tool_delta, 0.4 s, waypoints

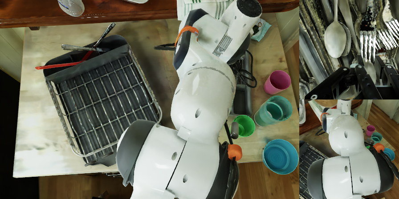R 210 938 463, -12 99 7, -93 -14 34, 21. Camera 1022, 0 95 30, 100 0 0

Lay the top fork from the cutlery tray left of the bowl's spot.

R504506457500502500479
